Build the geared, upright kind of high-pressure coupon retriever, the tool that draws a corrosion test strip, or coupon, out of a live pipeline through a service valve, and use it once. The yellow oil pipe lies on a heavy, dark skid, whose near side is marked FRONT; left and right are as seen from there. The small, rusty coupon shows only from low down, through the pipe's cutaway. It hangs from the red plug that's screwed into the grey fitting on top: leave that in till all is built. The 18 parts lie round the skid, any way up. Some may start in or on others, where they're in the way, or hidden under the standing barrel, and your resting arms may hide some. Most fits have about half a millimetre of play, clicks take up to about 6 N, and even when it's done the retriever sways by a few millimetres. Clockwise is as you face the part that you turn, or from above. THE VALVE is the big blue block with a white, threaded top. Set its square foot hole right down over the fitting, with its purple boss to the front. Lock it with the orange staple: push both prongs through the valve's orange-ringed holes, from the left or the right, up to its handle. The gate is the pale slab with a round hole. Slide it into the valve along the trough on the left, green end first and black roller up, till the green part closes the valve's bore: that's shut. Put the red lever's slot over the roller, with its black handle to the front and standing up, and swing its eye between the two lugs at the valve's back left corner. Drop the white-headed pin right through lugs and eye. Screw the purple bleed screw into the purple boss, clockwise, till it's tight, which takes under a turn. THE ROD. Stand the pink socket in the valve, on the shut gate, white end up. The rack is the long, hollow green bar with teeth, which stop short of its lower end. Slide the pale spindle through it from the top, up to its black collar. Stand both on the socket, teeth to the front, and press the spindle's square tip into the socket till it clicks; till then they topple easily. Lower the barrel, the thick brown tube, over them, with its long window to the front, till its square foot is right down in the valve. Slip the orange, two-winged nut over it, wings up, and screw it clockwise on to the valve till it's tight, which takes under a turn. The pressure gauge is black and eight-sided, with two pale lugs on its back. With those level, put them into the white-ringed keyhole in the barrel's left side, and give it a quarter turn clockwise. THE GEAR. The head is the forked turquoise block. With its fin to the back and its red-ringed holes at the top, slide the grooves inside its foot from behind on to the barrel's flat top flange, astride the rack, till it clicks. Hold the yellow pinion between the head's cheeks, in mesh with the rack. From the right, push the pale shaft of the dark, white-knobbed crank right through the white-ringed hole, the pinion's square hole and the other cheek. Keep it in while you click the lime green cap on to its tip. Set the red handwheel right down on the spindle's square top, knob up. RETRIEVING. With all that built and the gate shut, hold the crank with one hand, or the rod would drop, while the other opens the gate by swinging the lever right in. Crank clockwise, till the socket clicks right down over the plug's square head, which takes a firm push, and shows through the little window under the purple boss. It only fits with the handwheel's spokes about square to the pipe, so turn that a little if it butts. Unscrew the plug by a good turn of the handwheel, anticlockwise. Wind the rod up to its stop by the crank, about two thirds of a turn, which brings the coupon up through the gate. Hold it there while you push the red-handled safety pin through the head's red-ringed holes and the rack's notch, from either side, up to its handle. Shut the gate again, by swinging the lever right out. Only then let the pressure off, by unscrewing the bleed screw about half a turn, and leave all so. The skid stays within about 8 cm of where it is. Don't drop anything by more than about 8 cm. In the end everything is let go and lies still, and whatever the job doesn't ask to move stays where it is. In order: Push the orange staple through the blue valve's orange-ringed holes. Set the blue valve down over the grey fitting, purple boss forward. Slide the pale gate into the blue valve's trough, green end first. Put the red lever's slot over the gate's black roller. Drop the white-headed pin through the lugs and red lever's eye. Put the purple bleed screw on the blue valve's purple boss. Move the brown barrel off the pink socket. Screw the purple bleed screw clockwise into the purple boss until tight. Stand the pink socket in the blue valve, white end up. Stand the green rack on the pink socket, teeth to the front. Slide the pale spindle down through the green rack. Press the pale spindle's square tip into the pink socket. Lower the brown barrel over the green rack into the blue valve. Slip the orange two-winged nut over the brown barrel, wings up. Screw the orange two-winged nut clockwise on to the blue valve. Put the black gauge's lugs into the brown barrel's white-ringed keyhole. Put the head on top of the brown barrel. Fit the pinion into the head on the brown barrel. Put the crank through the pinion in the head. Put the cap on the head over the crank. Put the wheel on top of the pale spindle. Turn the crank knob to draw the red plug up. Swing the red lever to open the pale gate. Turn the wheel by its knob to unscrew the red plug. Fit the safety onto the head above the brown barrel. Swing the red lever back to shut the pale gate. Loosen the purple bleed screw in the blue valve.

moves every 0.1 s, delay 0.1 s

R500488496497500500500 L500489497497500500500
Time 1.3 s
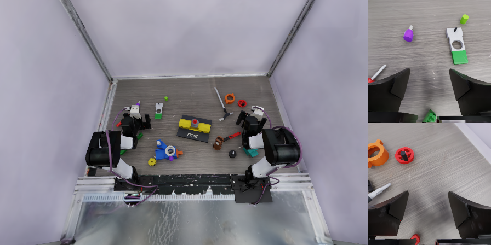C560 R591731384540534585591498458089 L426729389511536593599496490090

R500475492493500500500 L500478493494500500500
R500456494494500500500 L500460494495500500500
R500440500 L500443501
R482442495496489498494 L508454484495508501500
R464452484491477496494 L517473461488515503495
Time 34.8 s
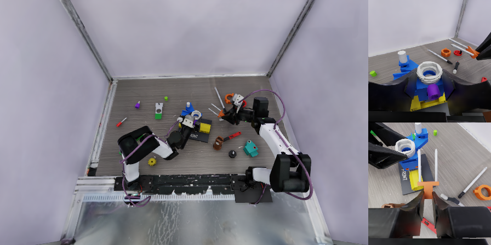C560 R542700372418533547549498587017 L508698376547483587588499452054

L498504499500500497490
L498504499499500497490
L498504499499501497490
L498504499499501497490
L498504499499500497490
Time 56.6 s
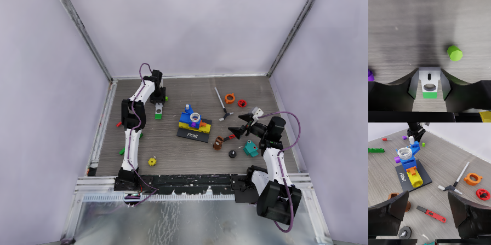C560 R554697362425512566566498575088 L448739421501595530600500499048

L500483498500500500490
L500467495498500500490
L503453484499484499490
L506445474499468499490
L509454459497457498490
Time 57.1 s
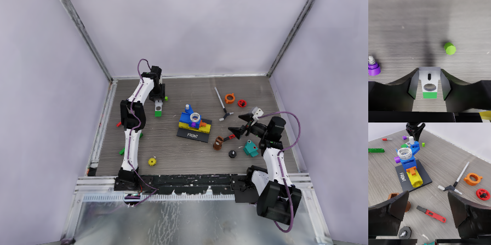C560 R554697362425512566566498575088 L449729421500595531600498505048

L509463453496453499490
L508475452495452500490
L505485451493451500490
L503491453492451501490
L502494454492451501490
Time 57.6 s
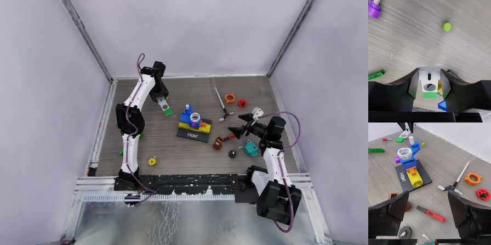C560 R554697362425512566566498575088 L456710407490595529585493552048

L502496457493454502490
L501497458494457502490
L500501463495461502490
L499504467495464502490
L499509470495469503490
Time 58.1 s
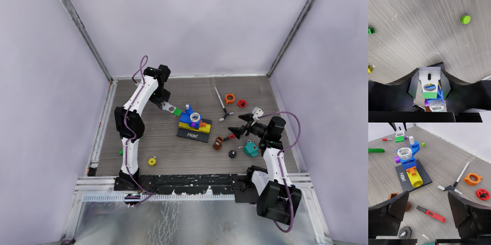C560 R554697362425512566566498575088 L461705393482597519550493586048

L498514470494472504490
L497516477494481504490
L496515484495488505490
L498513491496493504490
L501513492496496504490
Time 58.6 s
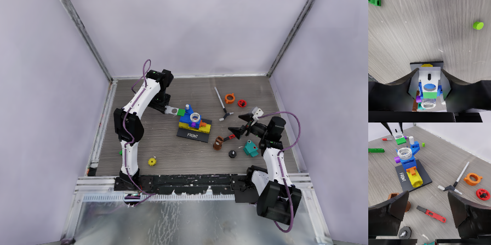C560 R554697362425512566566498575088 L463705386479597512527494596048

L506514490496498505490
L510515489495499505490
L506515490495499505490
L500515492495499505490
L494515495495499505490
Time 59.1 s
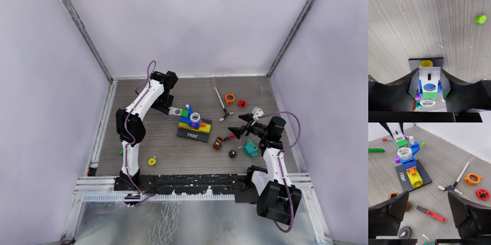C560 R554697362425512566566498575088 L468705384479597513526493596048

L492515496495499505490
L492515496494499505490
L492515496494499505490
L492515496495499505490
L494514496495500505490
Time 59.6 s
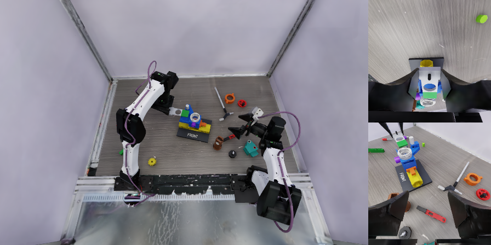C560 R554697362425512566566498575088 L468706384479597512525493597048

L496513497496500504490
L498508499497500502490
L499503499
hold
L500498500
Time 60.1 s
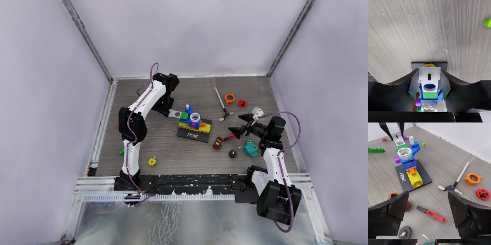C560 R554697362425512566566498575088 L467709383475596508525498597048

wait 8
L502501500
L504503500500501499490
L505505499
L506507498
L508507498
L510504500
L510501502501501497490
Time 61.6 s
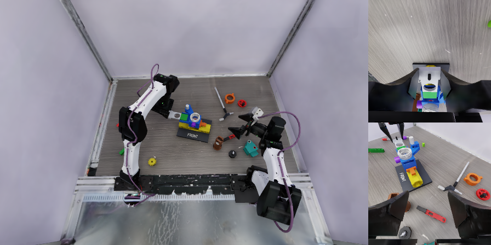C560 R554697362426512566566498575088 L466711382474596506525501597048

L510500502501501497490
L509500502
L509500502
L509500502
L508500502
L508500502
L507500502
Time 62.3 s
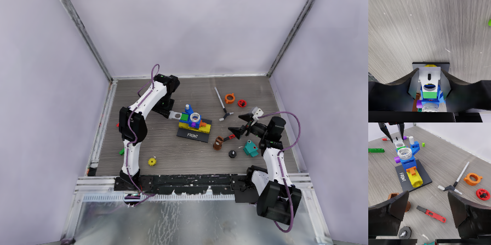C560 R554697362426512566566498575088 L467711382475597506525500597048

L505500502
L502500502
hold
hold
hold
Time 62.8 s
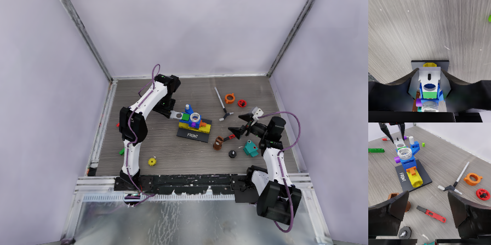C560 R554697362426512566566498575088 L469711382477597507526499597048

hold
L500500501
hold
L500501500
L500502499
L502502498
L504502498
L506501497
L507501497
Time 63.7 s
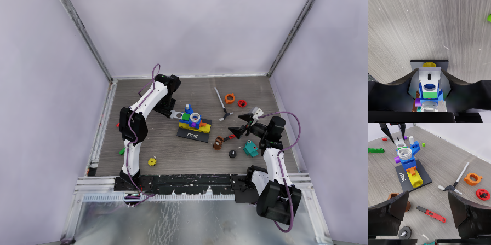C560 R554697362426512566566498575088 L469711383477597507526499597048

L508500497
L507499496
L507499496
L507499497
L506499498
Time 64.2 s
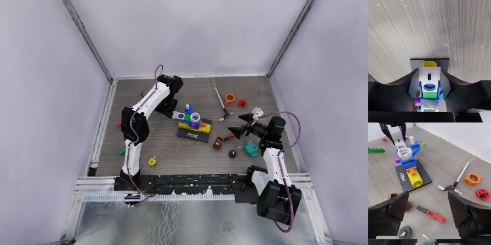C560 R554697362426512566566498575088 L472712382477597507526499596048

L503499498
L502499498
L501499499
hold
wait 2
L506499498
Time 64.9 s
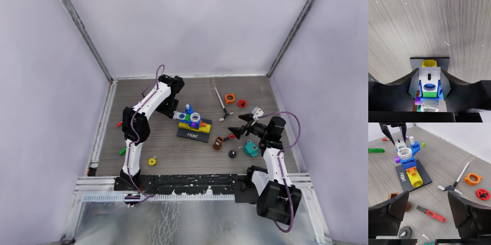C560 R554697362426512566566498575088 L473712381476597507526499597048

L511499497
L515499496500501499490
L516500497
L512500497
L509500497
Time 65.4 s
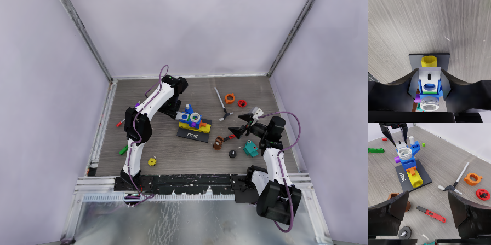C560 R554697362426512566566498575088 L477712381477597508527499596048

L508500498
L508500498
L508500498500501499490
L508500498
L506500499
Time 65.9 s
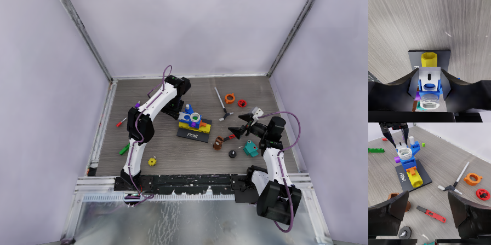C560 R554697362426512566566498575088 L480712380477597507527499596048

L504500500
L503500500
hold
hold
L502500500500500498490
L503500500500500497490
L503500500500500497490
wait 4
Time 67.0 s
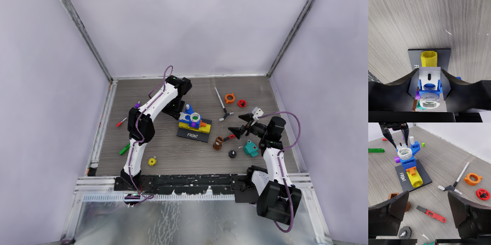C560 R554697362426512566566498575088 L482712379478597507527499596048

hold
L498499500
L499499500
R503510501487509502495 L499498500500501500514
R506519501475519504495 L499498500500501500510
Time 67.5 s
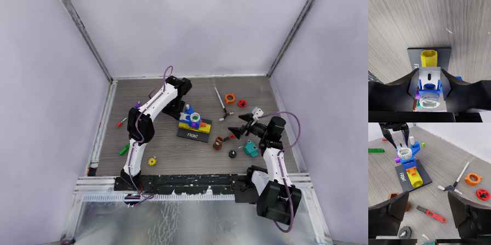C560 R554697362426512566566498575088 L482712379479598507527499596048

R506523500467526506490 L479499505500502500509
R505521498464528506493 L460499509499503501500
R506517498464529506490 L460487505504513509500
R507517498464530506494 L469471501510523517500
R507518497464530506490 L487464492515533523495
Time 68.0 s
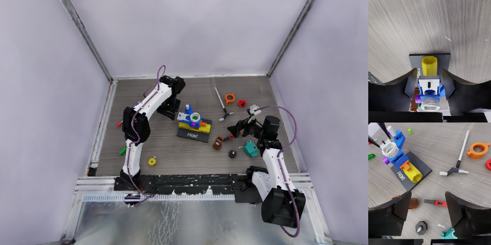C560 R555704361441531574580522555077 L476713381481598507528499596057

R506520496463530506493 L497463485517538526495
R507519496464530506489 L497468484517538528494
R506517496464530505493 L492470490517537529500
R506517495465530505490 L491472495518535529495
R504515494466529505494 L492472497519535529500
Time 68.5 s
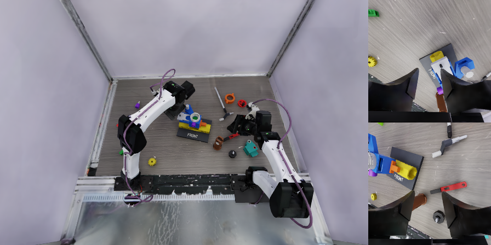C560 R556712360462563568590543509061 L477700374470588537569493572050

R504513494467529505490 L495472496520535529495
R503514493466528504493 L497470496521536528500
R502514493466528504489 L499469497522536528495
R501513492466527504493 L500469498522535528500
R501513491466527504490 L503468499523535527495
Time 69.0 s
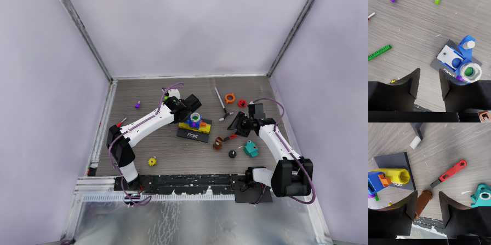C560 R556718359475584549584544468048 L477693368473573563593503537045

R501512490466527504494 L505468499523534527500
R501512490466527503490 L506467498523534527495
R501512490465527503494 L507465497524533526500
R501510490467525503495 L507466496524533526495
R502508490469524503500 L507467495524532526500
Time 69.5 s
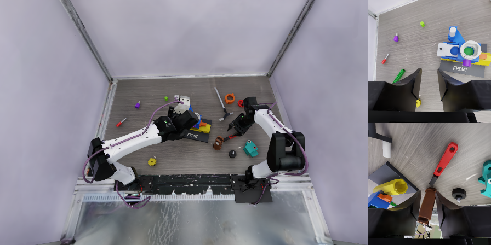C560 R556725358480597515565525428034 L480685362496550586595527488037

R502506490473521502500 L509468493523532525495
R501505491476518502500 L511469492522533525500
R499500492483513502500 L512471490521534524495
R498497491488508502500 L515474487519535523500
R498493492492505501500 L516476487518534522500
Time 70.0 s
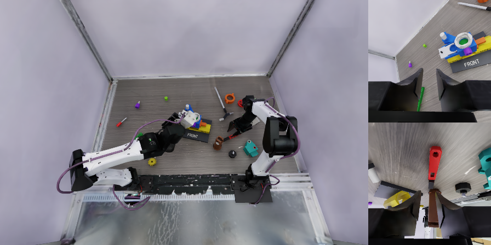C560 R557730358480598494547504412033 L481676357524532592572557461031

R498492493494503501500 L518478486517533520500
R499493494495502501500 L516481488515529517500
R499494494495502501500 L513484489513525515500
R499495494496501501500 L511489493509517510500
R499497495497501501500 L510494497506510507500
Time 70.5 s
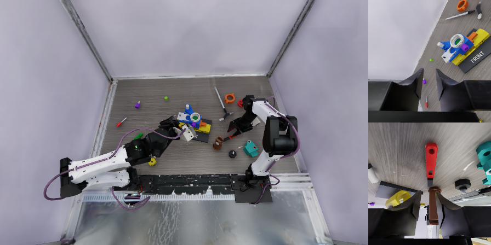C560 R556729357480598492545502411033 L483669352548525584545575452030

R500499496 L509500501503505504500
R500500498 L508502502501502503500
L507502503
L507502502
L505500502
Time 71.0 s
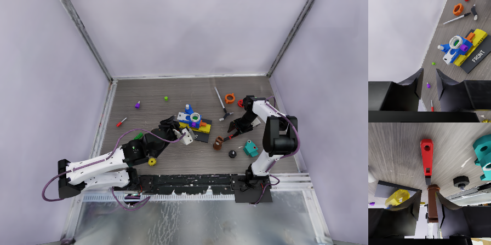C560 R556728356479597489544500410033 L484667351555524580537579451030

L504499502
L502497502
L500496501
L499495500
L499495500
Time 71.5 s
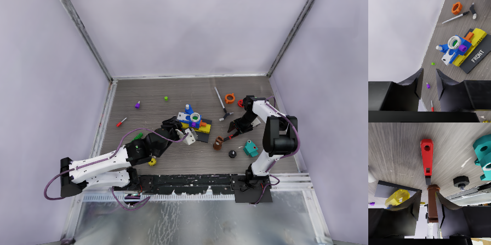C560 R556728356479597489544500410033 L486669351554525580535580451030

L499495500
L499496500
L499496500
L499496500
L499497500
L500498500
hold
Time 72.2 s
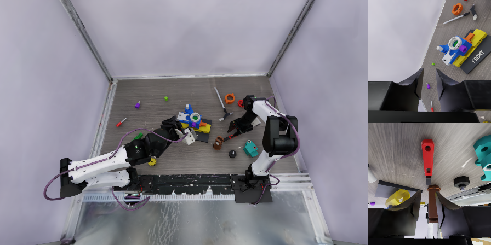C560 R556728356479597490544500410033 L486668351554524580536580451030

hold
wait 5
R499503500
R498506500
R497509499500501500500
R497511498
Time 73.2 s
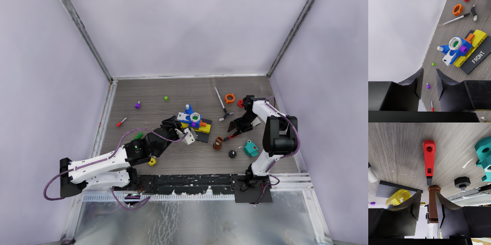C560 R556728357479597491544501410033 L486668351555524580536580451030

R497512497
R496512499
R495512499
R494513499500501501500
R494513498
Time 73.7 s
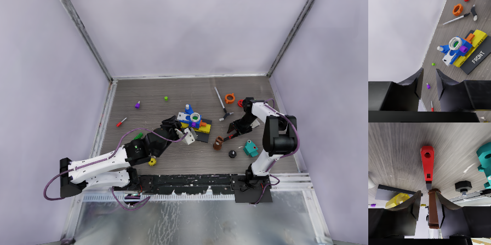C560 R556732356479597491543501410033 L486668351555524580536580451030

R494513498
R494512499
R493512499
R494510499
R494510498
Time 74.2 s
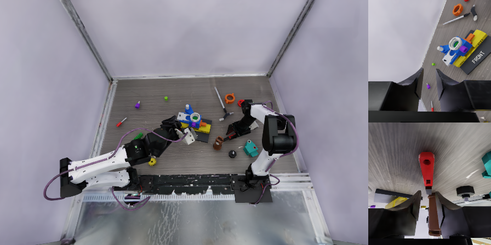C560 R555736356478597492542502409033 L486668351555524580536580451030

R494510497
R495509497
R495506497
R496504498
R496503498
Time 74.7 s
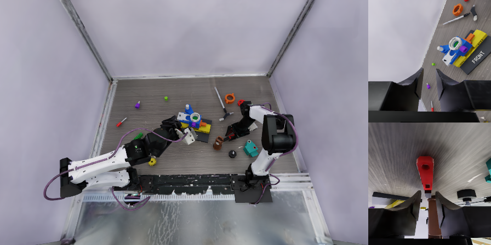C560 R555738355478597492542502409033 L486668351555524580536580451030

R496503498
R496503497
R497502497
R498501498
hold
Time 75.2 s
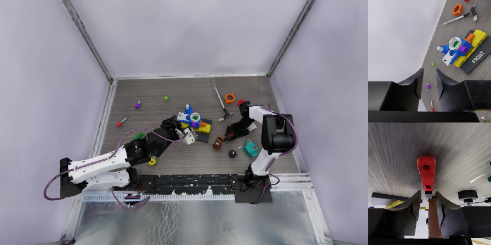C560 R554738355478597491542502409033 L486668351555524580536580451030

hold
hold
R500500500499500500466
R500500500499500500466
R500500500499500500478
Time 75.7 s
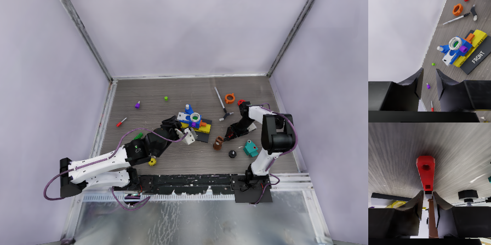C560 R554739355478597491542501409018 L486668351555524580536580451030

R500500500499499500487
R500500500499500500487
R500499500499500500487
R501484499
R501469499
